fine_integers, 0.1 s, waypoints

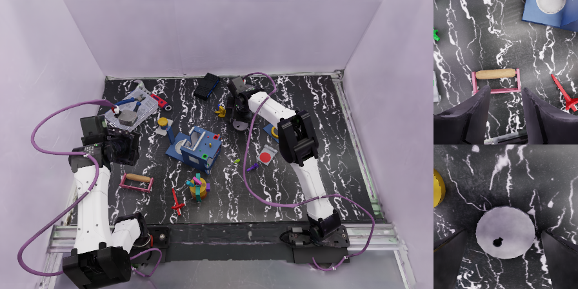R 475 -64 19, 40 -1 -91, -13 -99 -4, 86. L 229 315 204, 62 -17 -77, -27 -96 0, 35. Camera -178 29 962, 50 1 -87, -1 -100 -1
47545,-6433,1880,-30518,2110,-6444,8585,22881,31503,20389,28448,-3899,10323,3471

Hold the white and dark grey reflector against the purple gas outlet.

47545,-6433,1880,-30501,2119,-6457,4509,22971,31450,20398,28452,-3813,10321,3478
